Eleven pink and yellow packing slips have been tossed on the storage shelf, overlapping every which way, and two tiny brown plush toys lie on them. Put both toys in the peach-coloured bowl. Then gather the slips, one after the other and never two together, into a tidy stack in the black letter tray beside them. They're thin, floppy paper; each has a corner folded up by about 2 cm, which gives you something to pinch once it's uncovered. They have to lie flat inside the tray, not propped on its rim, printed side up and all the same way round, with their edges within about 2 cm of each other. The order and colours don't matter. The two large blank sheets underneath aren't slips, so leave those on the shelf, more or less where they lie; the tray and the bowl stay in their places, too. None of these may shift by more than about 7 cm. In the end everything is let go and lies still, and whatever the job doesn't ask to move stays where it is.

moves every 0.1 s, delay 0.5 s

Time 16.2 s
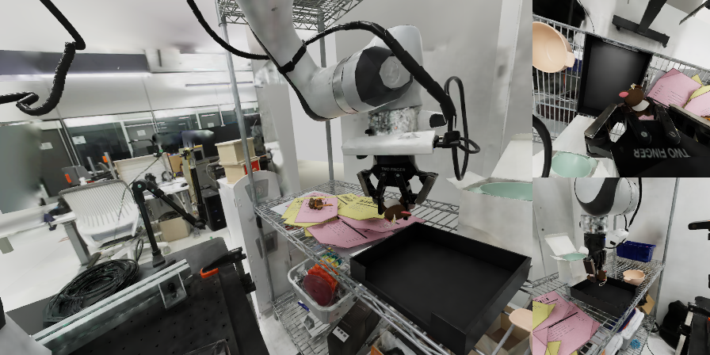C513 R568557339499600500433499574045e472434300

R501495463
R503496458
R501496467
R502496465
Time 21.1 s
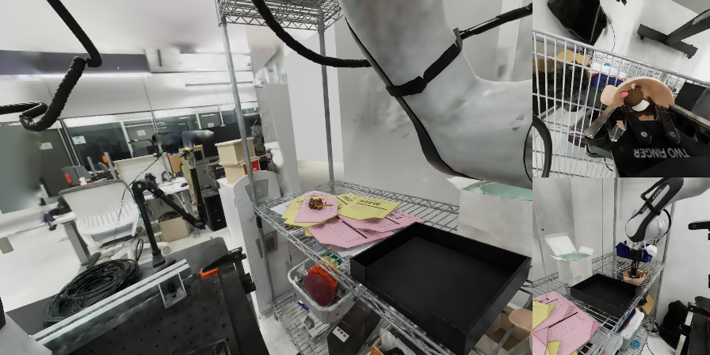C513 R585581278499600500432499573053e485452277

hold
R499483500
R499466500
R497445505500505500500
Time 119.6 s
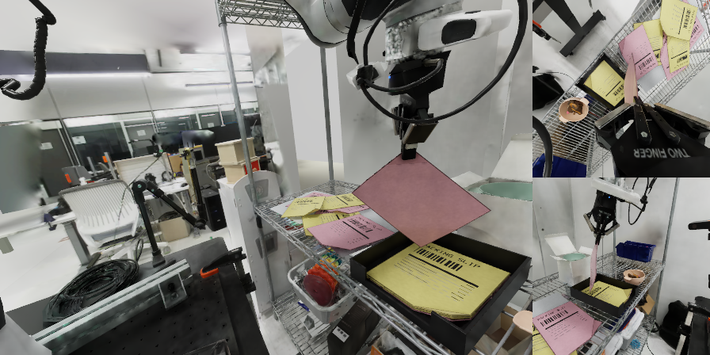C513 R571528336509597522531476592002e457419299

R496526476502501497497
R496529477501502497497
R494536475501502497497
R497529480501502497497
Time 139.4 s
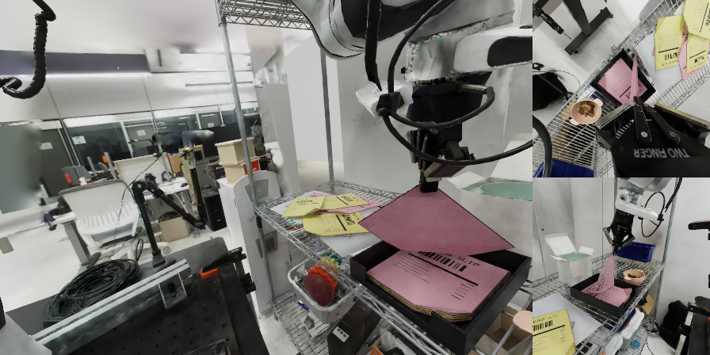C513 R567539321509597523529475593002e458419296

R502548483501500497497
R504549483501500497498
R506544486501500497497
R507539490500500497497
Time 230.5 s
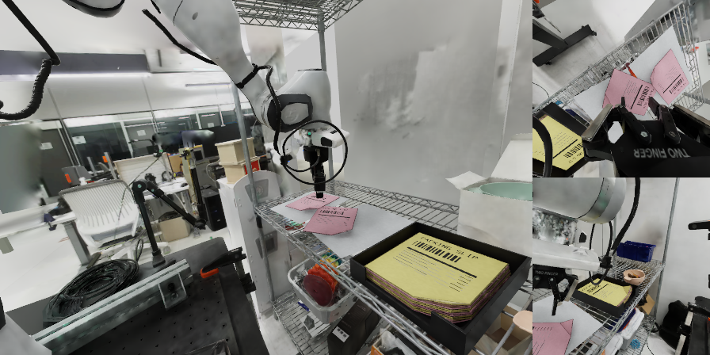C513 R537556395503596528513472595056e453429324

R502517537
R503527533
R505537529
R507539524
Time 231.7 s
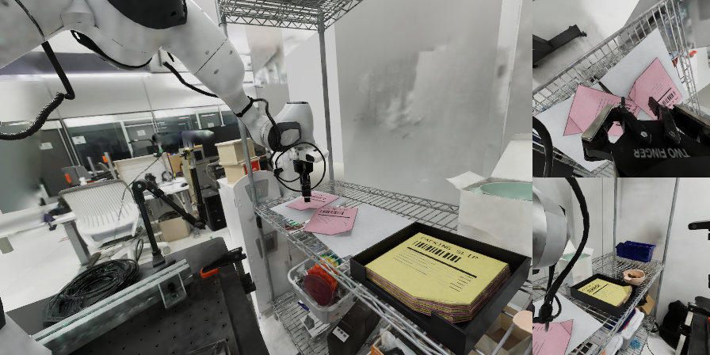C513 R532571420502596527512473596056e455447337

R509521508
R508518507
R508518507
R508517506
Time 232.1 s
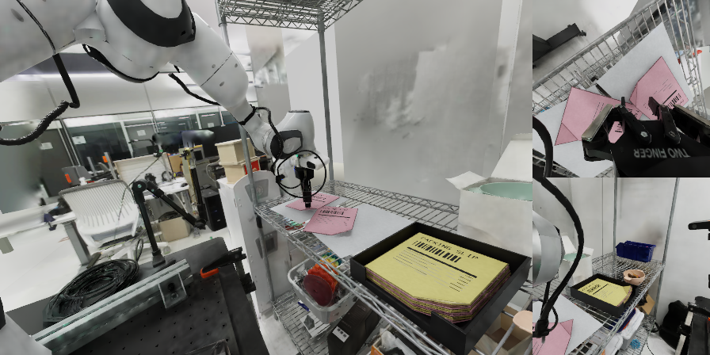C513 R533576421502596526512474596056e456452339

R508516506
R508514505
R508512505
R507511504
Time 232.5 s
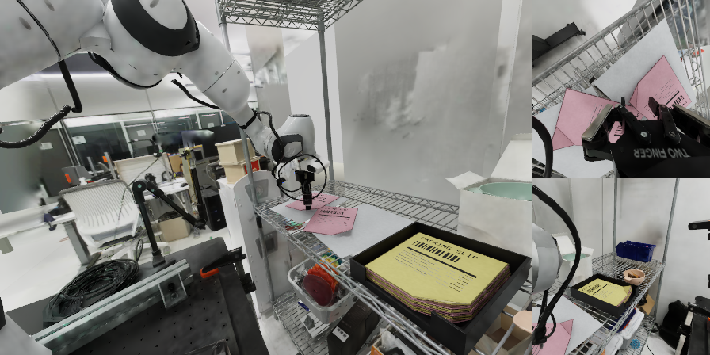C513 R533579422502596526512474596056e457455339

R507510504
R506509503
R505507502
R503504501
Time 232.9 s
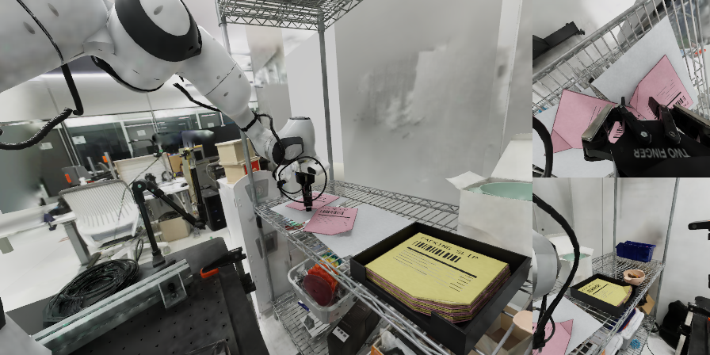C513 R533580423502596526512474596056e457457340

hold
hold
R499498500
R498498500
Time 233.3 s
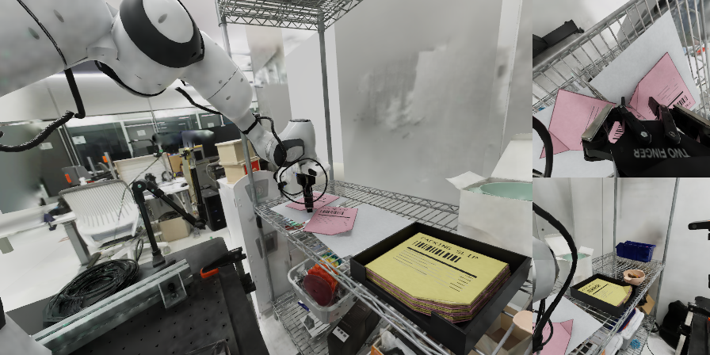C513 R535583424503597526512474596056e458459340

R498499499
R498499498
R498499498
R498499498
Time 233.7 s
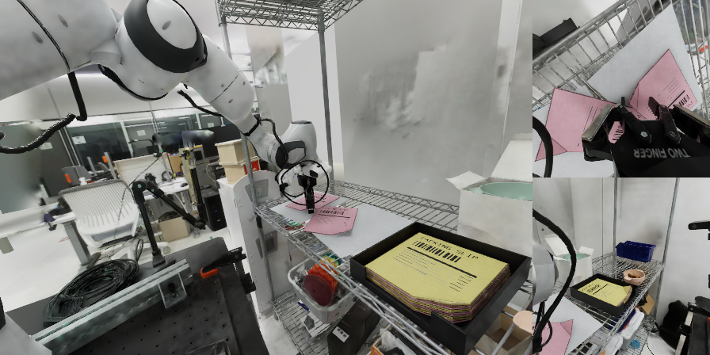C513 R536583424503596526512474596056e458460340

R498499498
R498499498
R498499498
R498499498
R498499498
R498499498
R498499498
R499498499
R499498499
R499498499
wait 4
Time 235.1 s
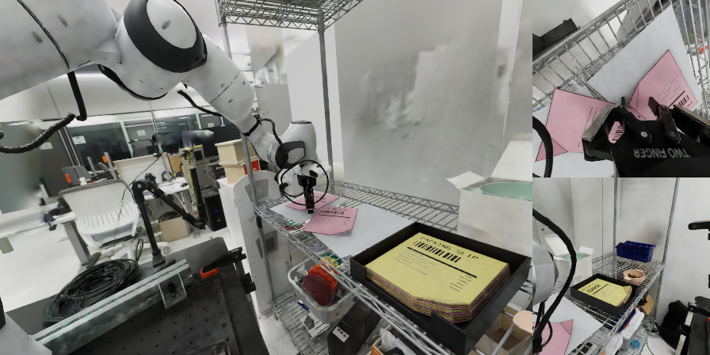C513 R535583424503596526512474596056e458460340

hold
R500500501500499500460
R500500501500499500460
R500500501500499500460
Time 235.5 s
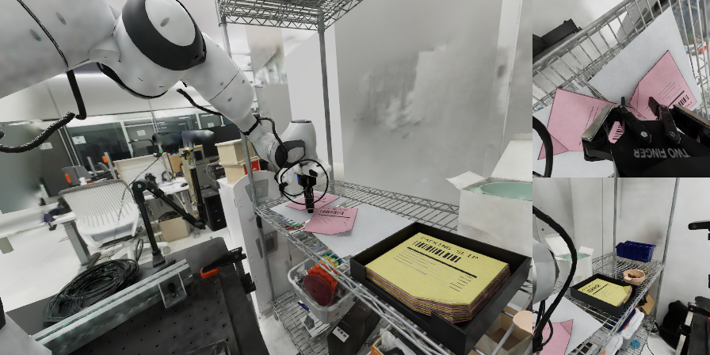C513 R535583424503597526513474596056e458459340

R501500501500499500460
R501500501500499500465
R501500501500499500474
R501500501500499500483
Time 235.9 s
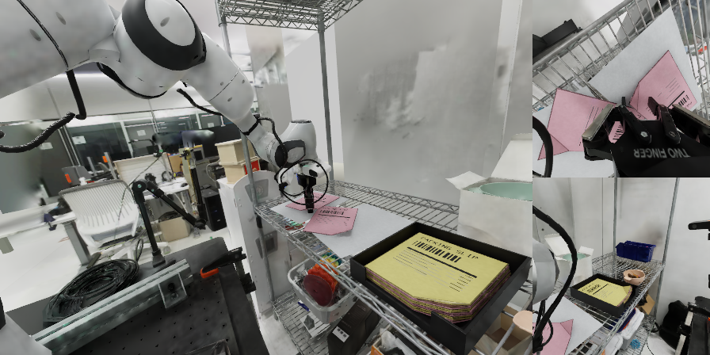C513 R535583424503597526512474596044e458459340

R501500501500499500493
hold
hold
R501487502
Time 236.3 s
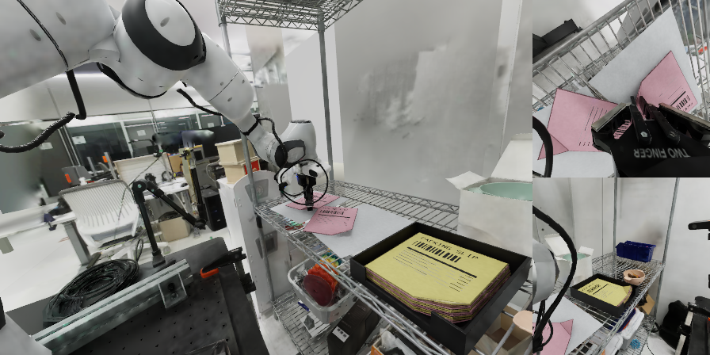C513 R535583424503597526512474596007e458459340

R502474504
R504451504500501501497
R506433503
R509421497
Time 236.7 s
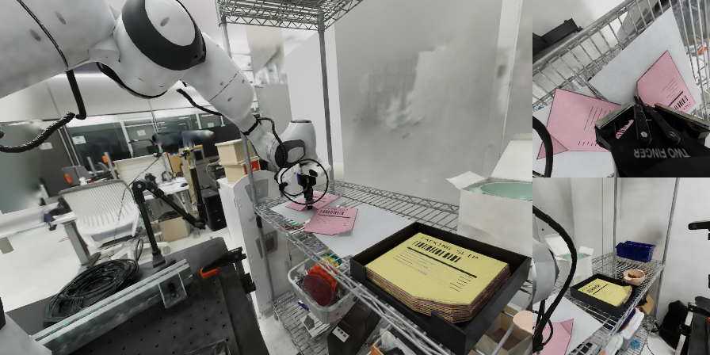C513 R535583424503597526511474596002e458458340

R510417492499503500497
R512419485499504500497
R512423479499505501497
R513427473498505501497
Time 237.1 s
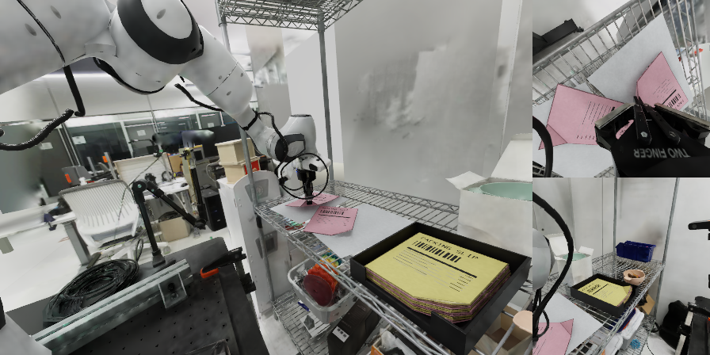C513 R537570426502596527510473596002e457453338

R515428469499505501497
R516433468499505501497
R517438467499505501497
R515448470499505502497
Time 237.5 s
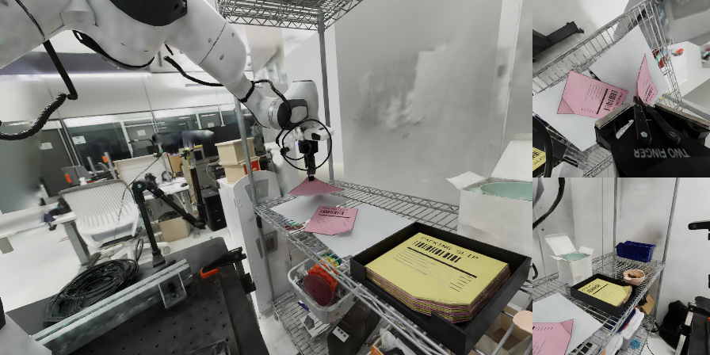C513 R542545424503596527511472596002e455442333

R513457474499505501497
R509474485500504501497
R505487493500503501497
R502498499
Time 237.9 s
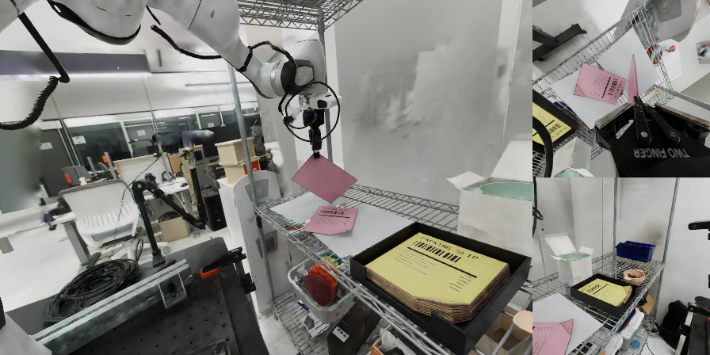C513 R548524416504596527513473595002e453433328

R501502501
R501502502
R502502502
R502502502
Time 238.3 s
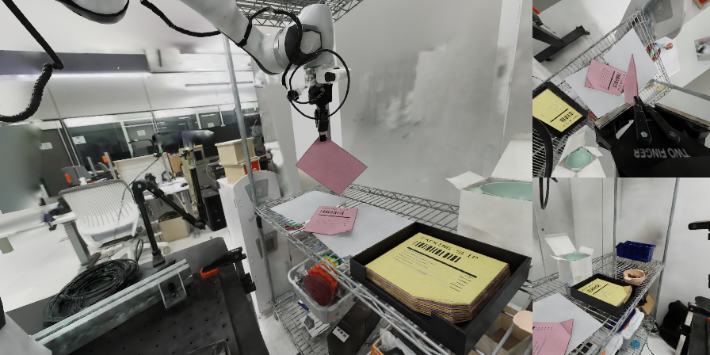C513 R551515410504596527515473595002e453429324

R502502502
R502501502
R502501502
R502500502
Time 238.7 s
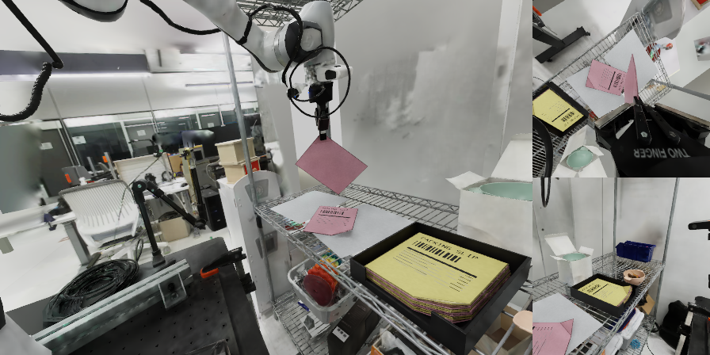C513 R551515410503596527515473595002e453429324

R501500502
hold
hold
hold
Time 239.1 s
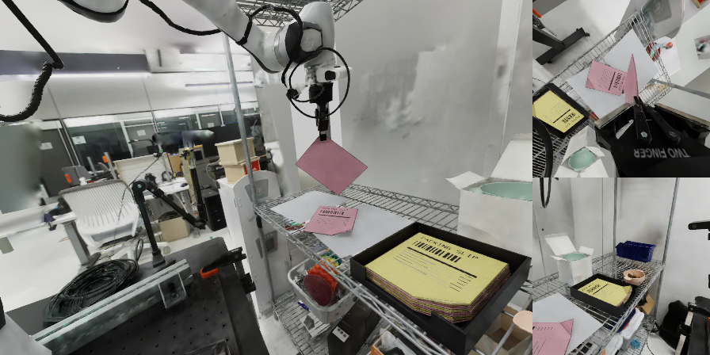C513 R551515410503596526517473595002e453429324

hold
hold
R505499486500501500497
R510499472500503500497
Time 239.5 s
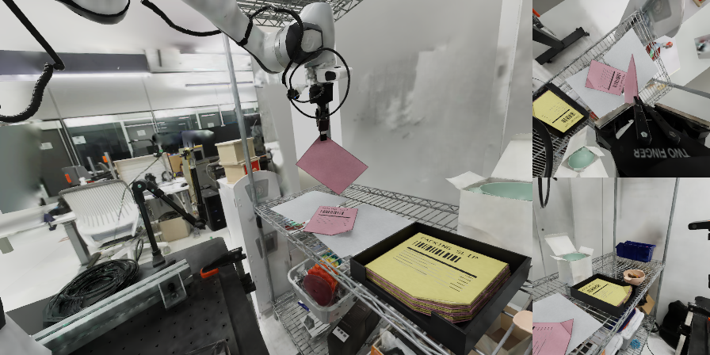C513 R551515411504596527517473595002e453429324

R510499470
R511498460500503500497
R510497455500503500497
R509496450
R505495459501501500497
R504495458501501500497
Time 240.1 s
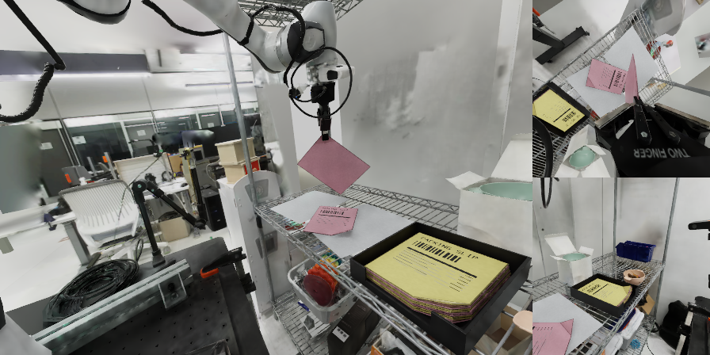C513 R554515407504596526519474595002e454429323

R504496457502501500497
R505497452502502500497
R503497460
R504497459502501500497
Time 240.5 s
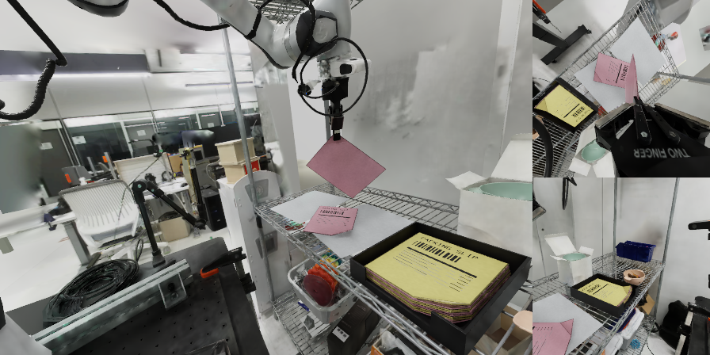C513 R560515396505597525523475594002e455428320

R504497459503502499497
R506498455503502499497
R503498463503501499497
R503498461504501499497
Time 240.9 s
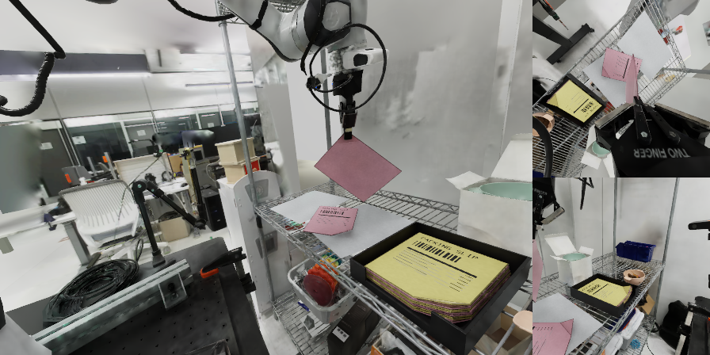C513 R564515384505597523526476593002e456425316

R504498460504501499497
R505499456504501499497
R503499464504500499497
R503501463504499499497
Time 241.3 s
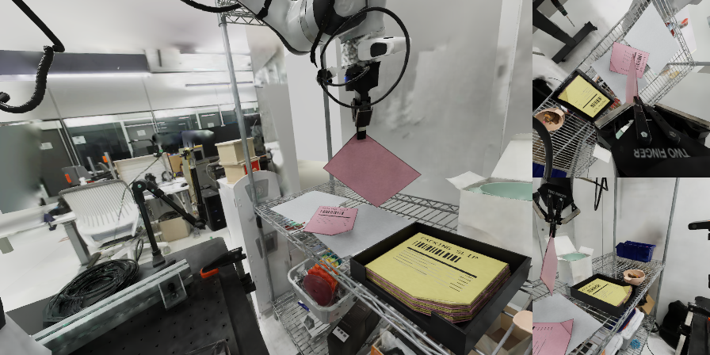C513 R568515372506597522529477593002e456424312

R502502462504499499497
R503504457504499499497
R501503465504499499497
R497508465504499499497
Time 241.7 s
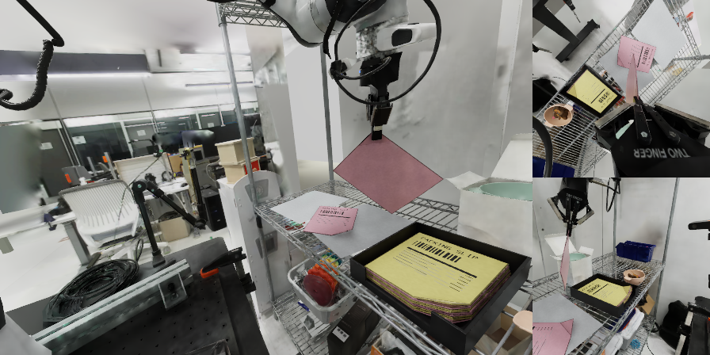C513 R571516360506597522531477592002e457422309

R494513466504499498498
R492518462504499498497
R492515470504499498497
R489517469504499498498
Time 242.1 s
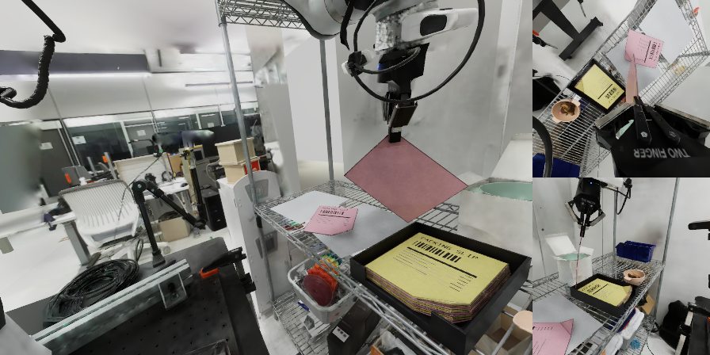C513 R574518349506597522531477592002e458422305

R488520469504499498498
R486525466504499498497
R487520472504499498497
R486522472503499497497
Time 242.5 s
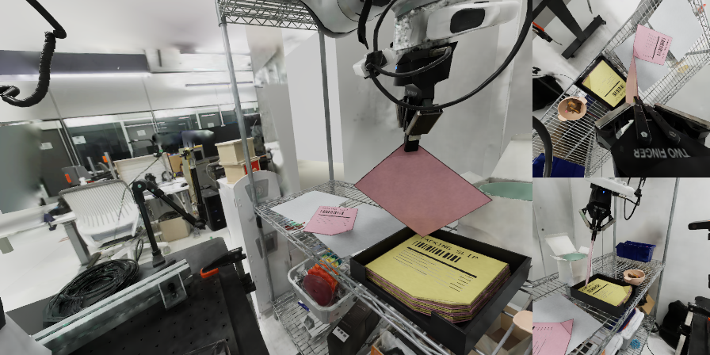C513 R575523339505597522531477592002e459422303

R486525474503499497498
R484529472503500497498
R486524477503500497497
R487527477503500497497
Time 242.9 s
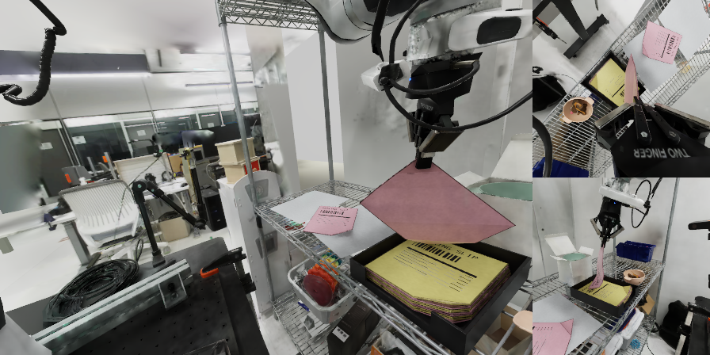C513 R573531330504597523531477592002e460422300

R488531479503499497498
R488537477503499497498
R490531481502500497497
R492534481502500497498
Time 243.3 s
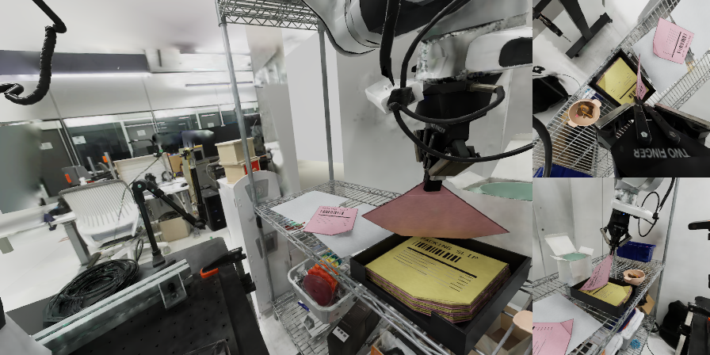C513 R570539322504597523531477592002e461422299

R493536483502500497498
R493536484502500497497
R494537484502500497498
R495534487502500497498
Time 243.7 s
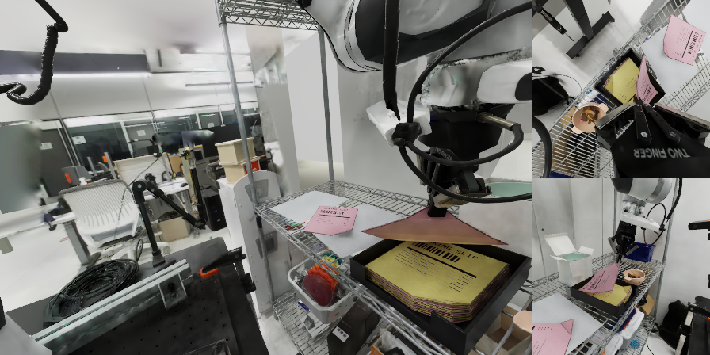C513 R567549316504597524531476592002e463423297

R496529489501500497497
R497521491501500497497
R498516493501500497498
R500513494501500497497
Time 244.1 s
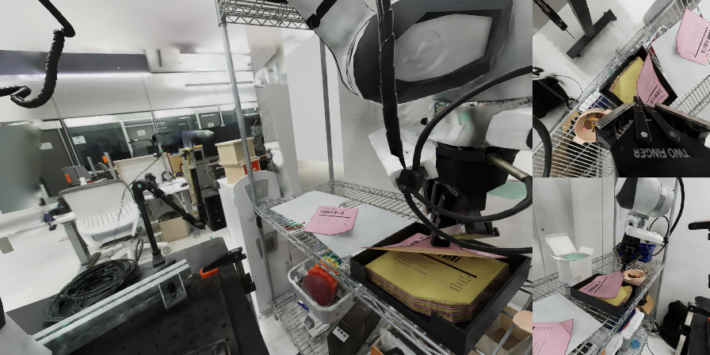C513 R566558312504597525531475592002e466426297

R500511494502500496497
R501510494502500496497
R501510494501500497497
R501510493501501497498
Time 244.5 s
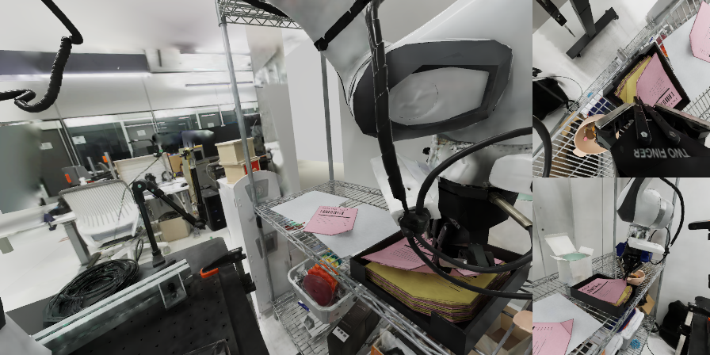C513 R564567311503597524531476592002e470430297

R502510494501501497498
R502507495501500497497
R503505495501500497497
R503502495501500496498
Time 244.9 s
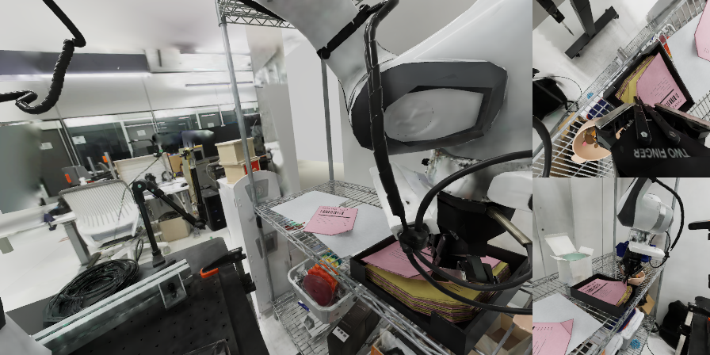C513 R564570310504597525530475592002e471432297

R504500495501500496498
R503500495501500496498
R503500495501501497498
R501500496
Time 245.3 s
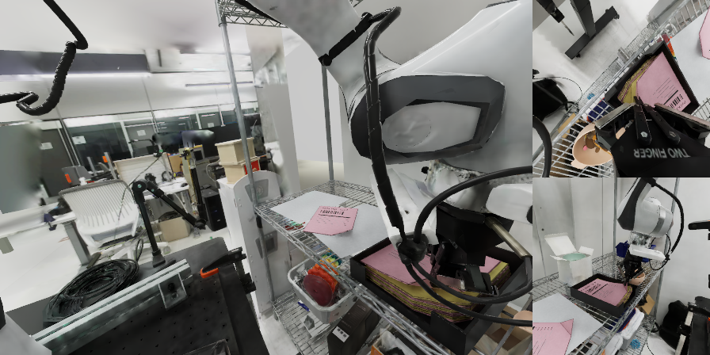C513 R563572310503597525531475592002e472432296

R499501497
R497501498
R497500499
R497500500
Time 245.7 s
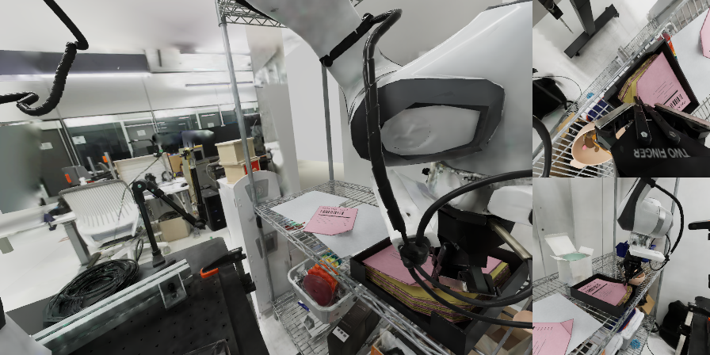C513 R565572310505597526530474592002e472433296

R498499500
R498498501
R499498500
R499498500
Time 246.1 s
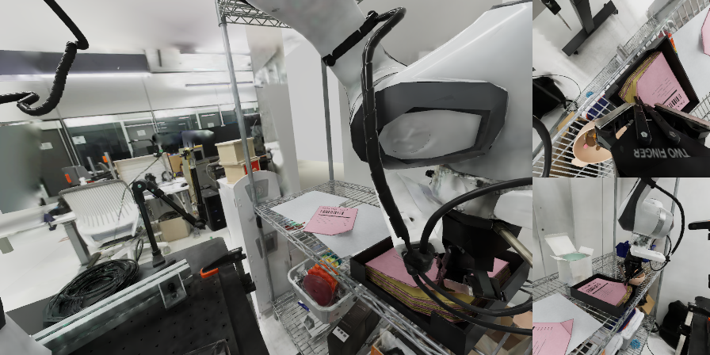C513 R565573309507596526530473592002e472433296

R499498500
R499498500
R499498500
R499498500
R499498500
R499498500
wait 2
R499500500500500500540
R500500500500500500540
R500500500500500500540
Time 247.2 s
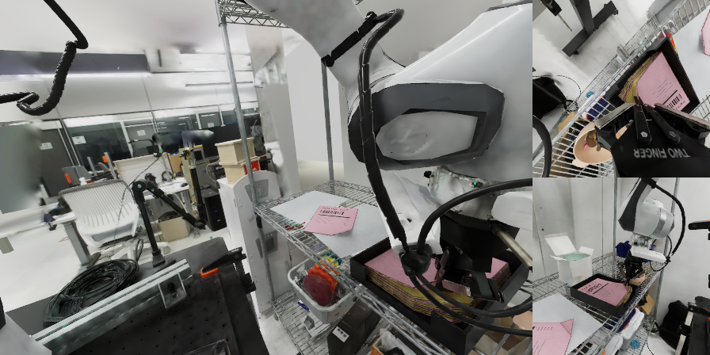C513 R564572309507596526530473591002e472433296

R500500500500500500532
R500500500500500500523
R500500500500500500514
R500499500500500500505
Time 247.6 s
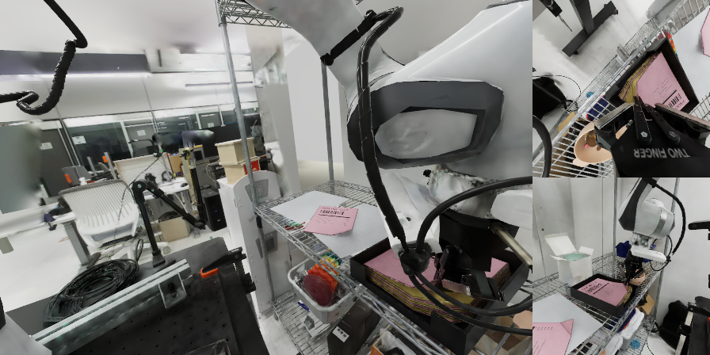C513 R564572309507596526530473591013e472432296

hold
R500484500
R500468500
R498453509500494500500
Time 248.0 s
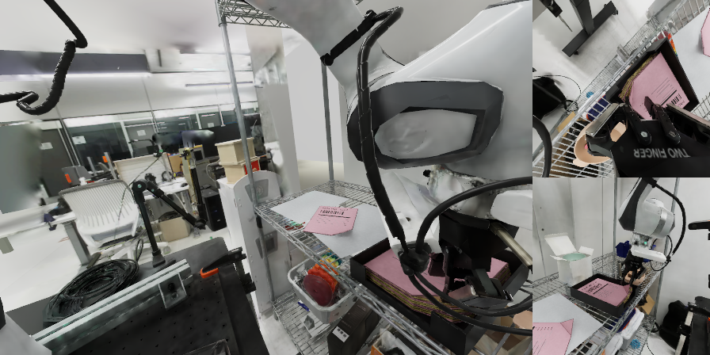C513 R564572309507596526530473591045e472432296

R493443517499488501500
R489455530499485502511
R486472538498485502511
R484489543498486502510
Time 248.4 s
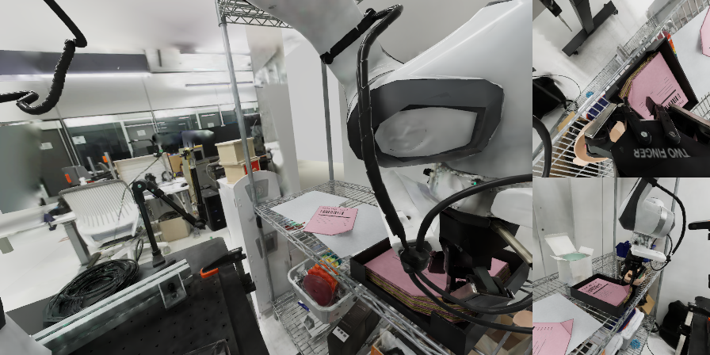C513 R565570309508596526530473591045e470430296

R487501531498490502500
R488506531498490502500
R490506532498489502500
R491506537498487501500
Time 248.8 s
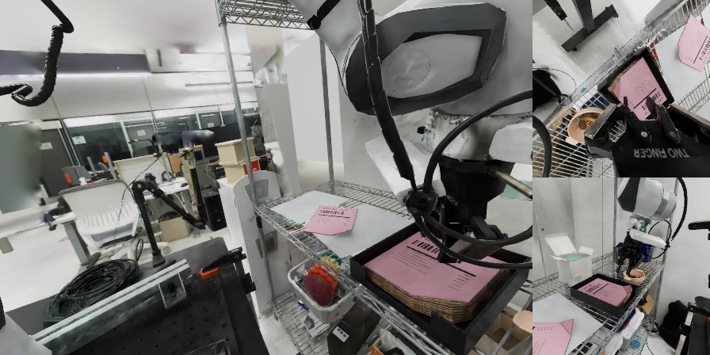C513 R564554319505596528517471594055e465425296

R495505530498489501500
R497506533498489501500
R499507535498488501500
R499508541498487501500
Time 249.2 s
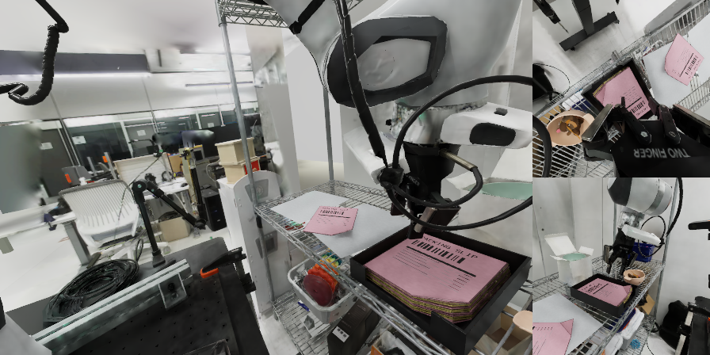C513 R560554328502596528509471595056e463423299

R501509532498489501500
R502512534498489501500
R501514535498488501500
R501515541498486501500
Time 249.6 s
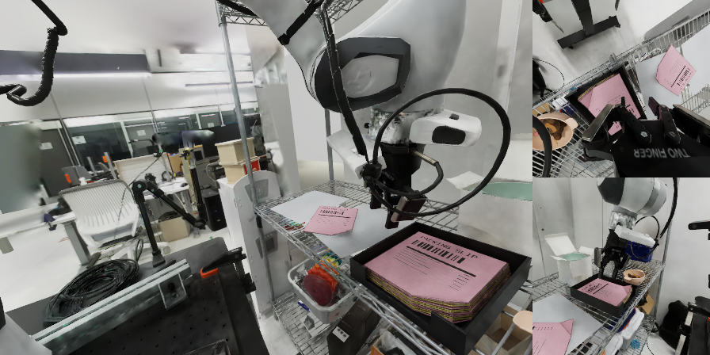C513 R557554339499596528499472596056e462424302

R503514532498489501500
R503517534498491501500
R503520535498493501500
R501523540498493501500
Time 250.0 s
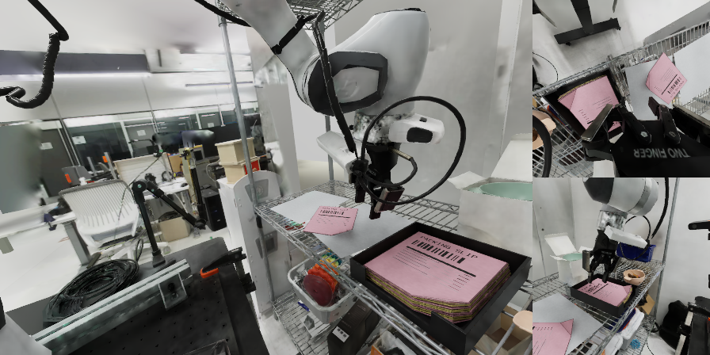C513 R554555350497596528489472595056e462425305

R503521531498495501500
R504530526498497500500
R506539520
R508541516
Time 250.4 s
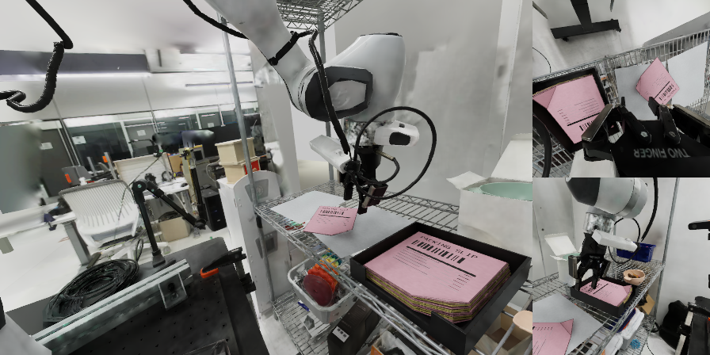C513 R552557361494596528480472594056e463428309

R509544514
R510542513
R510538512
R510529510
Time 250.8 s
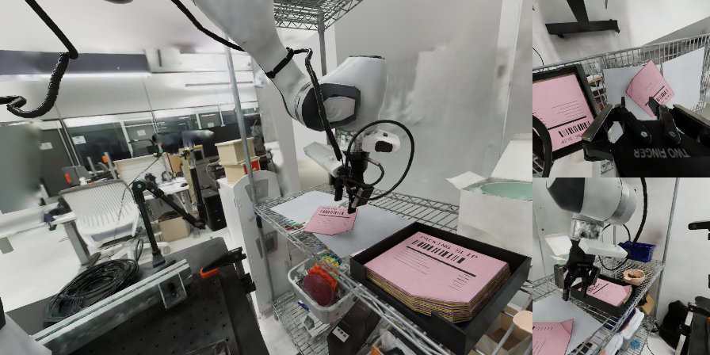C513 R549562370492596528475471593056e465433313

R510525509
R510522508
R509520508
R509520508
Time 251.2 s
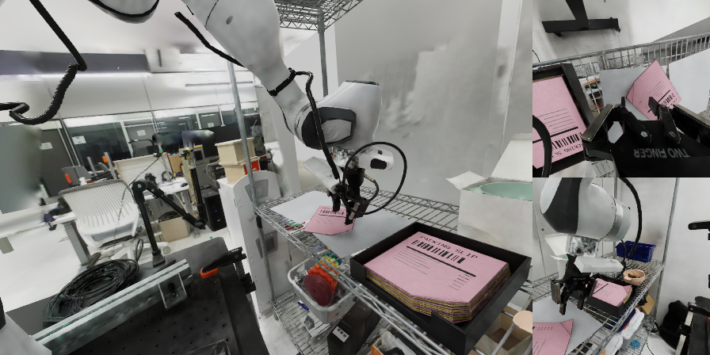C513 R549572373492596527475472593056e468438315

R508520508
R508517507
R508517507
R508517507
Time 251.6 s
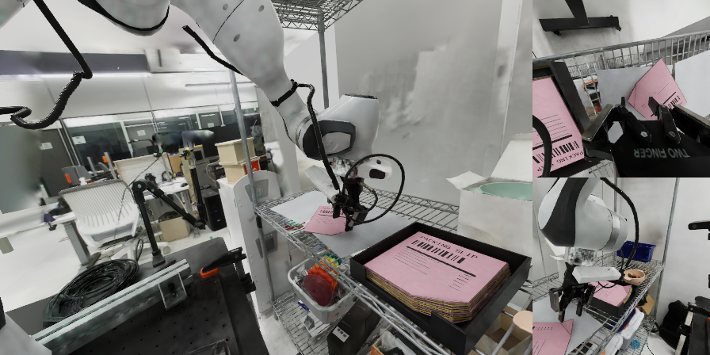C513 R549577374492596526475472593056e470442317

R508516506
R508514505
R508512505
R508510505
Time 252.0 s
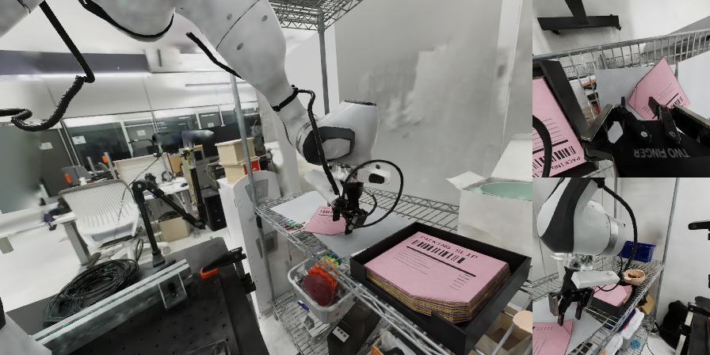C513 R549580375492596526474472593056e470444317

R507510505
R506509504
R504507502
R503504501
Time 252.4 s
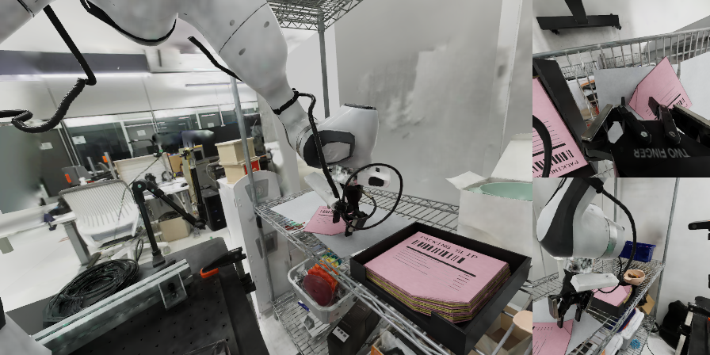C513 R549581375492596526474473593056e471446318

R502501499
hold
R500498498
R499498498
